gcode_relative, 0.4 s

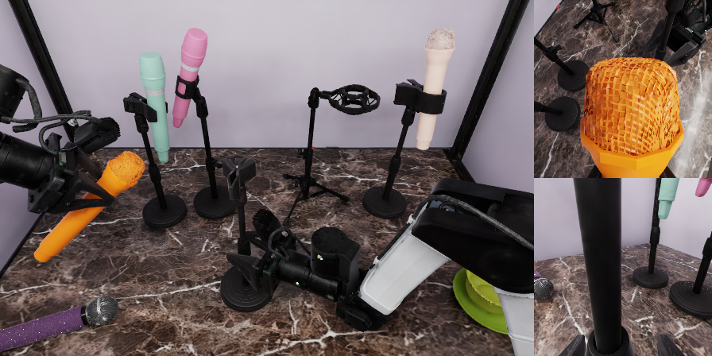R 263 40 117, 46 89 -6, 89 -46 1, 55. L 228 237 290, 35 -59 -73, -90 -42 -10, 34. Camera -171 -21 648, 77 2 -64, 2 -100 -1

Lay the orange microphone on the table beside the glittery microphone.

T1 G91 G1 X-0.5 Y-1.8 Z-1.4 A-0.4 B-0.2 C-10.5 S55.9
T2 G91 G1 X10.7 Y25.7 Z-51.9 A8.7 B4.1 C-0.1 S0.0
